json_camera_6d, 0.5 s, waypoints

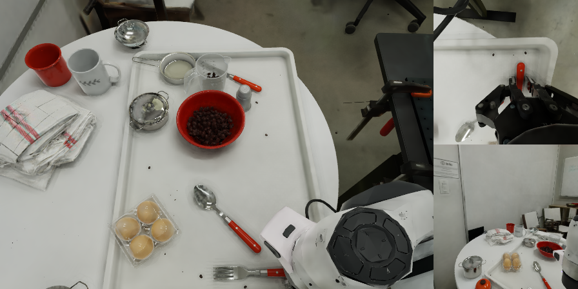R 143 252 573, 0 46 89, 2 89 -46, 25. Camera 645, 0 -45 -89
{"arm": {"position": [0.143, 0.252, 0.573], "rotation": [1.000, -0.014, 0.009, 0.017, 0.890, -0.456], "gripper": 0.025}}

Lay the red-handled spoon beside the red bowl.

{"arm": {"position": [0.098, 0.188, 0.529], "rotation": [0.918, 0.355, -0.176, -0.396, 0.817, -0.418], "gripper": 0.042}}
